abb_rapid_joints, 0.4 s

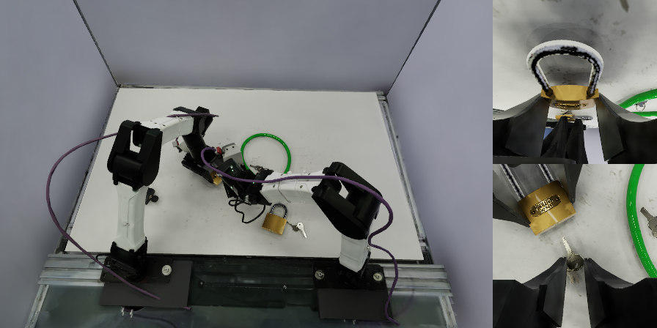R joints 58 106 60 -3 23 23, 278 41 50, 65 32 -69, 44 -90 0, 20. L joints -21 124 89 -60 15 -74, 326 107 27, -17 -20 -96, 82 -58 -2, 57. Camera -188 -23 925, 53 2 -85, 3 -100 -1
T_ROB_R: MoveAbsJ [58.0,106.1,60.4,-2.9,22.9,23.4], vmax, fine, tool0;
T_ROB_R: g_MoveTo 19.7;
T_ROB_L: MoveAbsJ [-20.7,124.2,89.0,-59.7,15.1,-74.4], vmax, fine, tool0;
T_ROB_L: g_MoveTo 57.2;

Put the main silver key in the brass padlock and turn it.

T_ROB_R: MoveAbsJ [58.3,110.4,67.5,-11.6,23.9,24.9], vmax, fine, tool0;
T_ROB_R: g_MoveTo 13.9;
T_ROB_L: g_MoveTo 16.1;
